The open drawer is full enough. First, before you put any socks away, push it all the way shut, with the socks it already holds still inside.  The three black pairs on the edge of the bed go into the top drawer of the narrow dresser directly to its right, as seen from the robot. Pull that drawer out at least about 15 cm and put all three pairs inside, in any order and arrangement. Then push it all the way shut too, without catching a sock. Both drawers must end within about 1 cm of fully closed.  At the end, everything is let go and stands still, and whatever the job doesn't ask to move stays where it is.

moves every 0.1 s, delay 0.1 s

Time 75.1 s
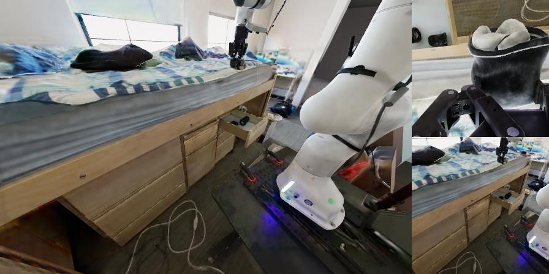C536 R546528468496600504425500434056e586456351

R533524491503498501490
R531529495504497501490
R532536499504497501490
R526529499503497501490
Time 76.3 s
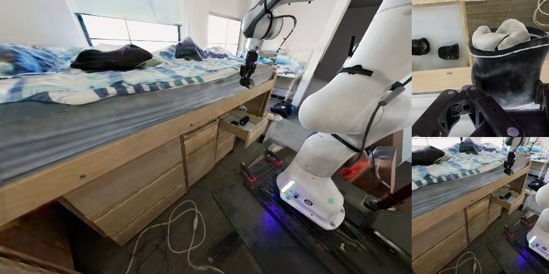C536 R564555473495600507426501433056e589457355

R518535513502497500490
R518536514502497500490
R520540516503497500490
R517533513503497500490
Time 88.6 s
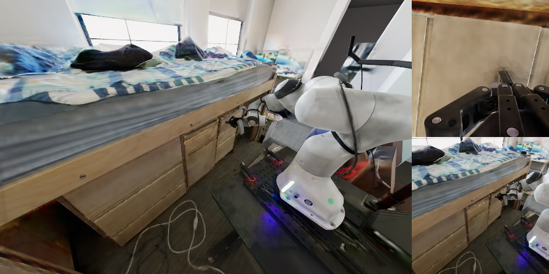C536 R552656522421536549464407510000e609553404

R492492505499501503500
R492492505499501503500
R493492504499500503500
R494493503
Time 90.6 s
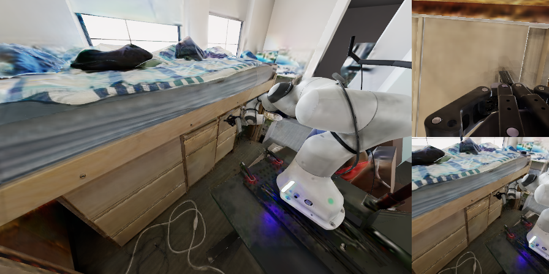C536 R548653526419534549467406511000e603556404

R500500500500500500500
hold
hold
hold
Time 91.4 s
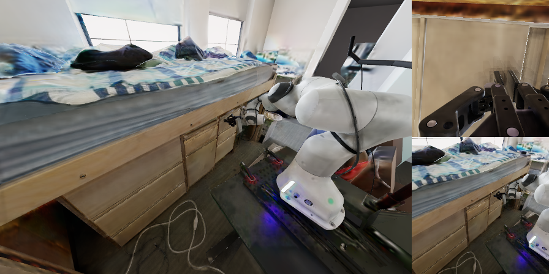C536 R551653525419533549468406512022e605553404

R527488469500499499540
R521488468500499499540
R517488468500498499540
R514489470500498498538e523463499
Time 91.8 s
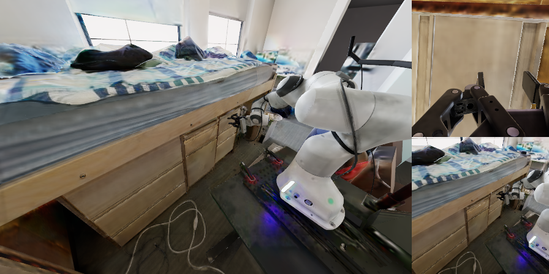C536 R558650520420533550469406512059e613547404

R512490473500498498529e519466499
R511492475500498498519
R511494476500498497510
R511495477500498498500
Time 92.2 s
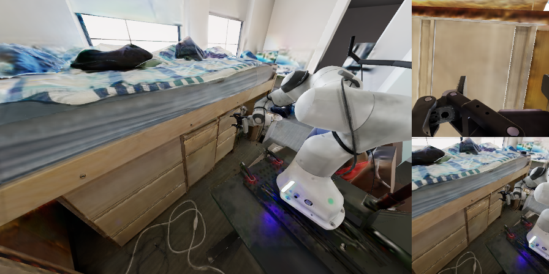C536 R560648517420532550469406512088e616542404

R512496477
R512496478
R510496480
R507497482501498498500
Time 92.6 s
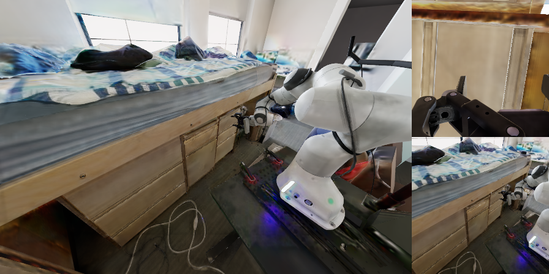C536 R562647515419532550470405512088e618539404

R505497484501498497500
R504498485501498497500
R504498486
R505499486
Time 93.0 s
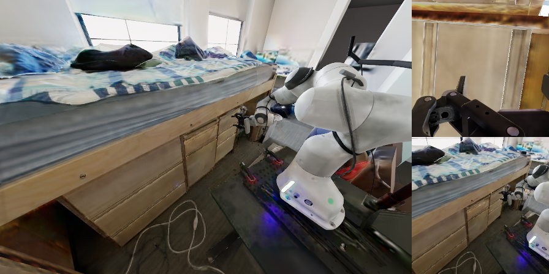C536 R562647514419532549469406511088e619538403

R504500487
R501502488
R498504490
R496504493
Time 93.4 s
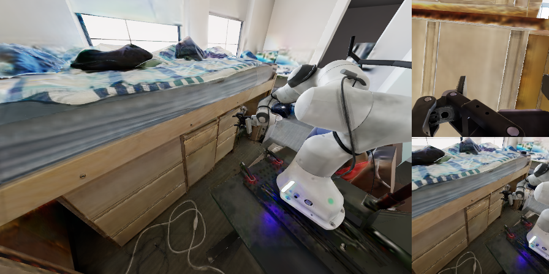C536 R564646512419533549468406510088e621536403

R496504497
R498502501
R499501503
R500500504
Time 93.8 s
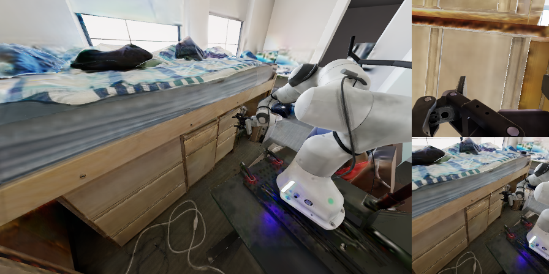C536 R564647510419534548467406511088e621535403

R499500504
R499500503
R499500503
R499501503
R500501503
R500501503
R500501502
R500501502
hold
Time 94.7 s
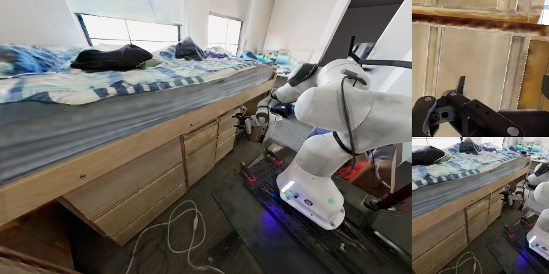C536 R563646511419534548467406511088e621535403

hold
R500502500
R500502500
R500502500
R500502500
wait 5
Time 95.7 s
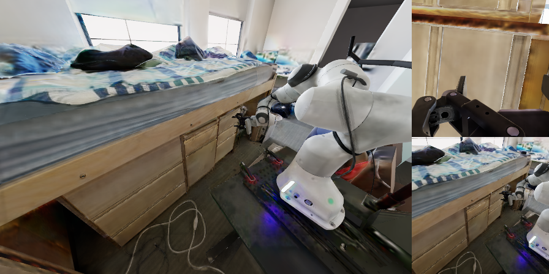C536 R563647511419534548467406511088e621535403

hold
hold
hold
hold
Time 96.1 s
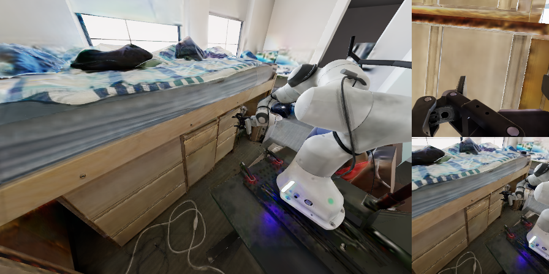C536 R563647511419534549467406511088e621535403

done
